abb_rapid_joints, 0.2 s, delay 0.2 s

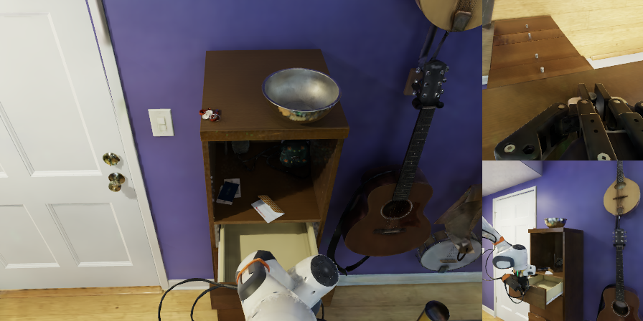R joints -7 -28 -14 -171 28 151 -43, 346 -73 152, 28 26 -92, -4 96 26, 12. Camera -207 2 1199, 74 2 -68, 3 -100 0
MoveAbsJ [-7.0,-27.8,-14.2,-170.6,27.8,150.9,-42.8], vmax, fine, tool0;
g_MoveTo 12.5;

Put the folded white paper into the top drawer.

MoveAbsJ [-6.5,-27.5,-14.7,-170.3,28.3,151.1,-43.3], vmax, fine, tool0;
g_MoveTo 56.9;
